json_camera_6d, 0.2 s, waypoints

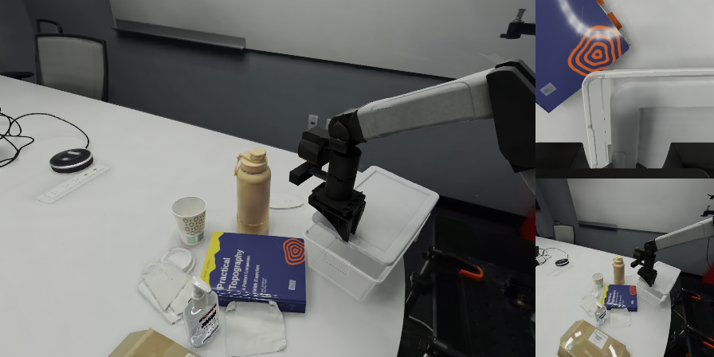R 179 123 655, -2 83 56, 67 -40 62, 22. Camera 619, 4 -82 -57
{"arm": {"position": [0.179, 0.123, 0.655], "rotation": [-0.739, -0.391, 0.549, 0.674, -0.401, 0.621], "gripper": 0.022}}

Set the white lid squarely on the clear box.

{"arm": {"position": [0.169, 0.128, 0.649], "rotation": [-0.741, -0.389, 0.548, 0.672, -0.405, 0.620], "gripper": 0.000}}
